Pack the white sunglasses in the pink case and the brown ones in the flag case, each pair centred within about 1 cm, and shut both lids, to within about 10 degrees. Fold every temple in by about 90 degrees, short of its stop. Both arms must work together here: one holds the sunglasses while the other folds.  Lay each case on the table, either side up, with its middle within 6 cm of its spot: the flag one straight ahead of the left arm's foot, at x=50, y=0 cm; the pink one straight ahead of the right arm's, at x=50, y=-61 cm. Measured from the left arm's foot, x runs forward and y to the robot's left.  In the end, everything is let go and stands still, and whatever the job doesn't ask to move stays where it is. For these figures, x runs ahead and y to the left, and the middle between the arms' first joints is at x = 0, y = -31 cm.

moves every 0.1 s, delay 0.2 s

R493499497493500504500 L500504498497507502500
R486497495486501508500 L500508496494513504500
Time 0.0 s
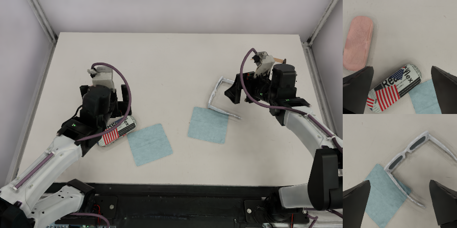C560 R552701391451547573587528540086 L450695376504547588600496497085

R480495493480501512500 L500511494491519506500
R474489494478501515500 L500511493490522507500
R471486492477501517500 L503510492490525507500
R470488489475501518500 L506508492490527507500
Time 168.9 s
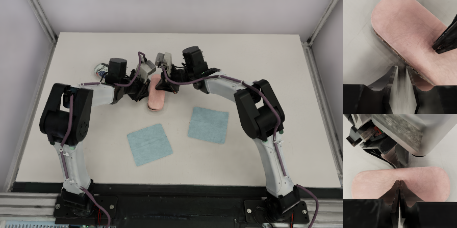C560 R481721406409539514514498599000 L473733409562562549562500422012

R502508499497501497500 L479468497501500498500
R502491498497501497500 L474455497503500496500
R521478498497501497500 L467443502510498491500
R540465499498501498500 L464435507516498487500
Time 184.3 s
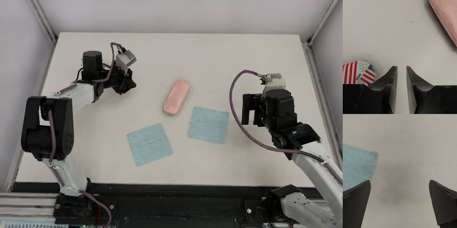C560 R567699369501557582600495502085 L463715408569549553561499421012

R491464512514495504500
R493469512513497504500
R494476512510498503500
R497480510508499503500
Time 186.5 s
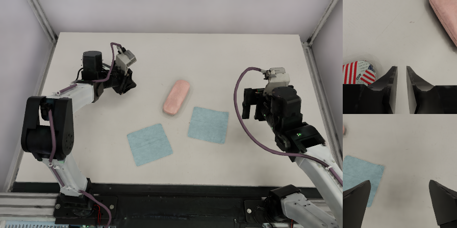C560 R565690372495547588600498507085 L463715408569549553561499421012

R487504507499502501500 L497491498500495500540
R474509514496505501500 L494483496501490500540
R465512519495508502500 L491475494501485499540
R463513523495510502500 L487469491502482499536
R467511524496514503500 L486471487501481499531
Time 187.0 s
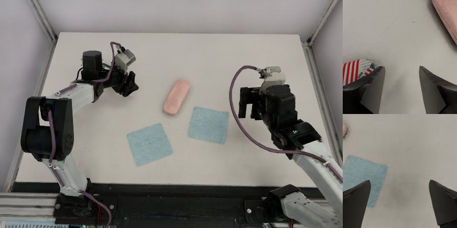C560 R560692374495550587600498507085 L462714409567550556565499424052

R470504524499515503500 L486479486499481499518
R467503525499515504500 L482489482497481499500
R468509522497514503500 L478497479496480498500
R469512520496514502500 L476501477496480498500
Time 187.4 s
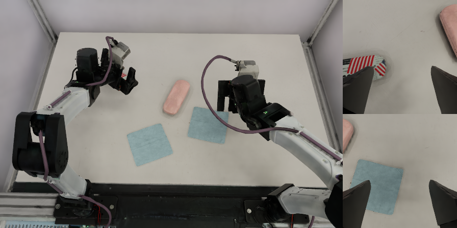C560 R547697381501557582600498500085 L458703408557545568576503435085

R470515518495514501500 L473502476497480498500
R470516516494514501500 L472501477498480499500
R471516515493514500500 L471502477498480499500
R471517515493513500500 L469502478498480499500
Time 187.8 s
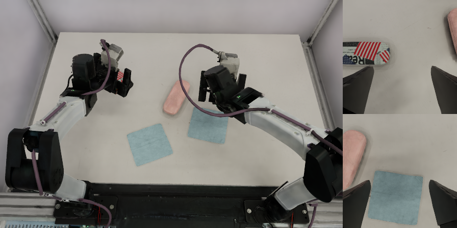C560 R535700389508561579599501489085 L453700402546545576585502448085

R471518514492513499500 L467503478498479499500
R473519512492513498500 L466505478498479499500
R473521511491513498500 L465506477498478498500
R474523509491513497500 L465506477498478498500
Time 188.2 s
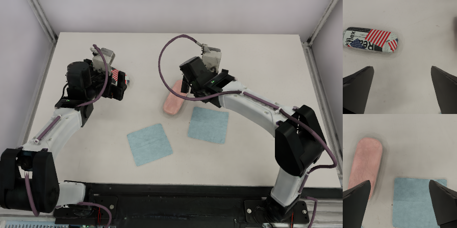C560 R522704397514565574598503479085 L447698397534543583592502461085

R476524507491512497500 L465507477498478498500
R478527506490512496500 L473509483497483499500
R480530505490512496500 L481511488497488499500
R481530504490512495500 L487513492496492500500
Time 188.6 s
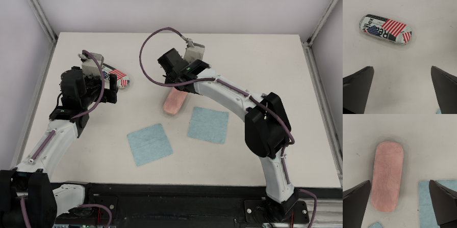C560 R510709404519571568595504470085 L440696392520541589597501477085

R493534497491509494500 L490514493496495500500
R504535489493506493500 L492514493496496500500
R513534484494503492500 L493513493496496499500
R512528488496502494500 L494511494497497499500
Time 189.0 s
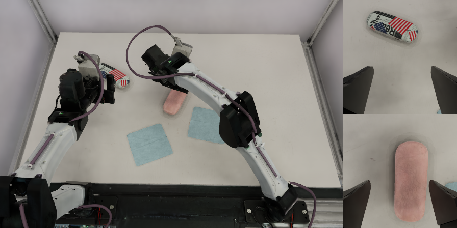C560 R500717410523575562592504461085 L438696391516541590598501482085

R508521493499501496500 L496506496
R504512497 L498500498
R504511497 L499497500
R504509497 L500498501
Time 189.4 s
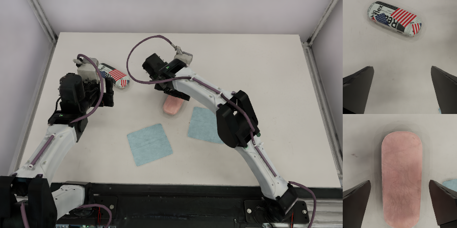C560 R503725407527577558591498459085 L436699389513545589599500485085

R505511496
R505512495500501497500
R505511495
R505512495
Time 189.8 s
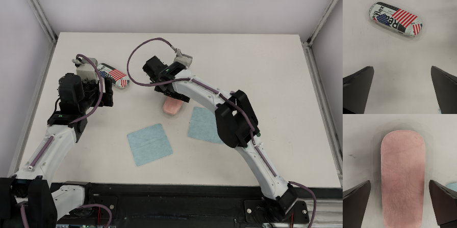C560 R502728407527577558591499459085 L436699389513544589599500485085

R506511494500501497500
R506508494500500496500
R506505495500500497500
R506504495500500497500
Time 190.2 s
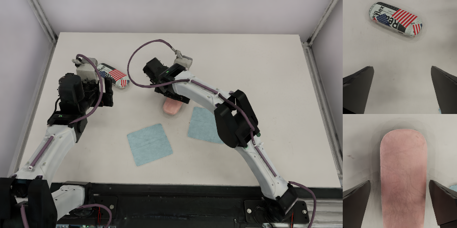C560 R502730407526577559591500459085 L436699389513544589599500485085

R506504494499500496500
R506502494499500496500
R505501495500500496500
R505500495500500497500
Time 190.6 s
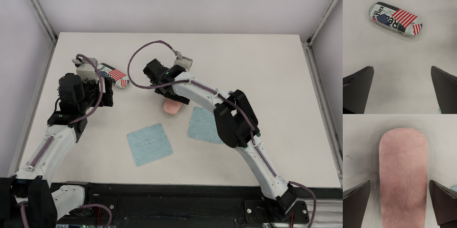C560 R502731407526577559591500459085 L436699389513544589599500485085

R504499496
R502496499
R500492502
R500492502
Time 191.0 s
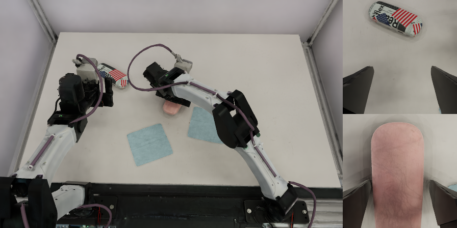C560 R504733405529576558591496459085 L436699389513544589599500485085

R500492501
R499493501
R499493501
R500496501
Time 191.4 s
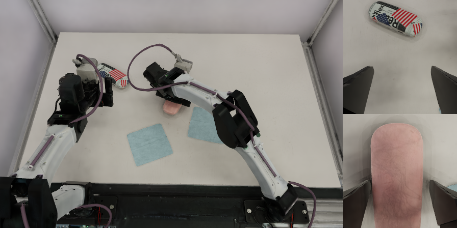C560 R504733406529576558591496459085 L436699389513544589599500485085

hold
hold
hold
hold
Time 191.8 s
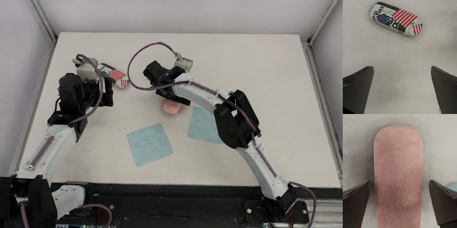C560 R504731406528576559591498459085 L436699389513544589599500485085

R500500500499500500492
R499499500499500500492
R499499501499500500484
R498499501500500500484
R498499502500500500484
R498500502500500500484
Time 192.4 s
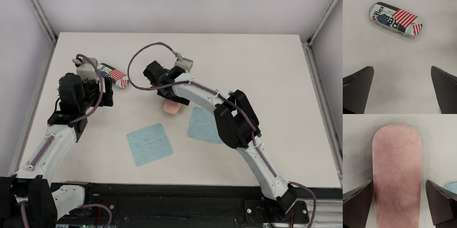C560 R504731406529576558591497459071 L436699389513544589599500485085

R498490502500500500484
R498480502500500500492
R515468506500500500492
R533463508500500500492
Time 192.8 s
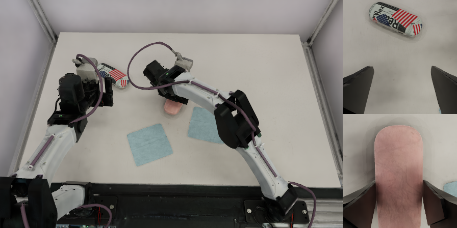C560 R504730406529576558591497459062 L436699389513544589599500485085

R547468508
R553469511
R547474514
R539485514500498503490
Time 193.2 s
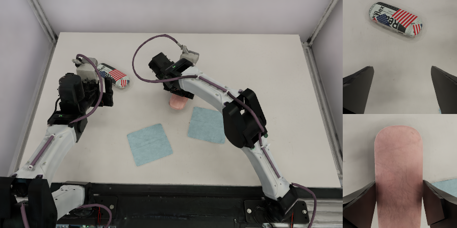C560 R512721406531576558591495458062 L436699389513544589599500485085

R535496512500496503490
R535500512499496503490
R536500514500496503490
R537496518502496504490
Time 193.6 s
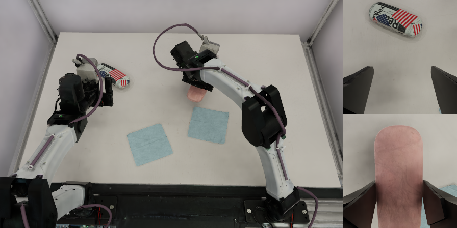C560 R526715409533575557590495456062 L436699389513544589599500485085

R538495518503496504490
R538496518503495504490
R537496519503495504490
R536496519503495504490
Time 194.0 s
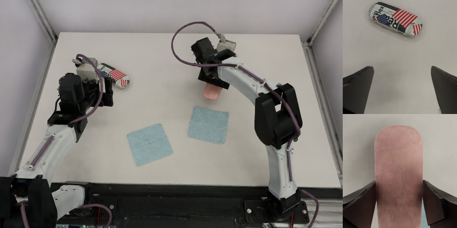C560 R542716412533577555589493455062 L436699389513544589599500485085

R536498519503495504490
R537499518503495504490
R536499518504494504490
R536503519504494504490
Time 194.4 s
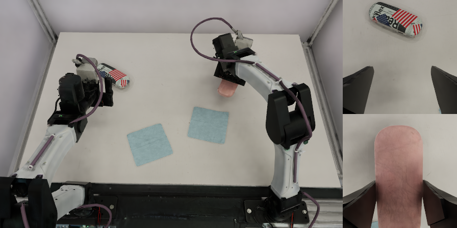C560 R555716415533577555589493455062 L436699389513544589599500485085

R535506519504494504490
R531508519505494503490
R526512519505494503490
R519515518505494503490
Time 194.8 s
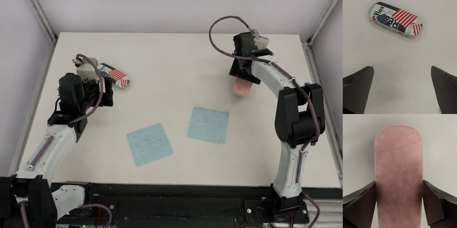C560 R571718417533578554589493455062 L436699389513544589599500485085

R513515518505494503490
R509516517505495503490
R505519514504495503490
R502521512503496503490
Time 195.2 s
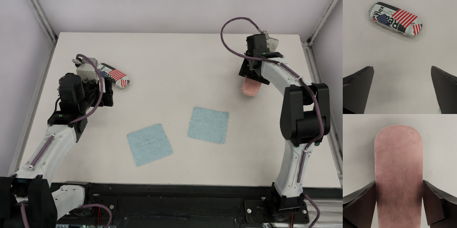C560 R579721419532577555589494456062 L436699389513544589599500485085

R499523511502496503490
R499523511502496503490
R499524511502496503490
R499527509501497503490
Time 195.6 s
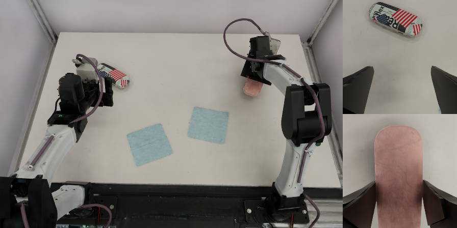C560 R581723420531576557590495457062 L436699389513544589599500485085

R500527508500497503490
R499524508500497503490
R498521508501497503490
R498518508501497502490
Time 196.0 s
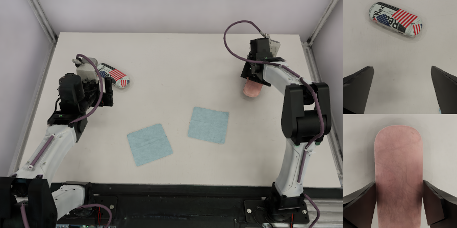C560 R581725421531576557590496457062 L436699389513544589599500485085

R498517508501497502490
R498516508501497502490
R497516507501497502490
R498516506500498502490
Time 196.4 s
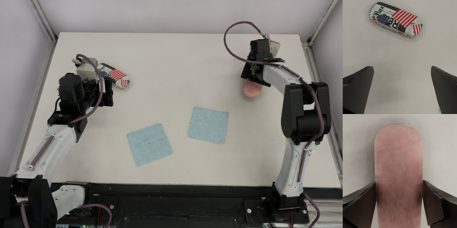C560 R582726421531576558590496457062 L436699389513544589599500485085

R498511504
R499503504
R499498503
hold
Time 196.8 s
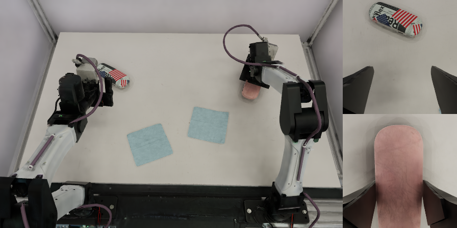C560 R581731422528576558591497459062 L436699389513544589599500485085

hold
hold
hold
R500500500500500500524
R500501500500500500524
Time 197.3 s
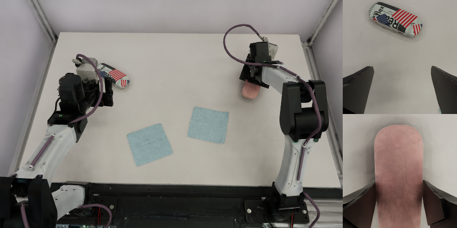C560 R581731423528576559591498459062 L436699389513544589599500485085

R500501500500500500520
hold
R501491498
R501481498
